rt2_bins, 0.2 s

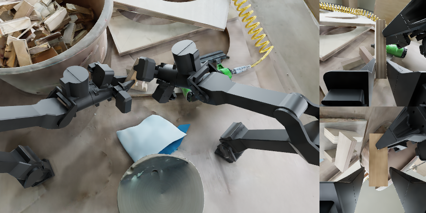R 257 -50 165, 52 74 -41, -26 60 75, 47. L 239 -6 135, 48 -81 -34, -81 -56 17, 14. Camera -105 -52 715, 38 -6 -92, -12 -99 2

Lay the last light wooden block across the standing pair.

0 123 121 132 128 126 128 120 128 128 128 132 129 131 255
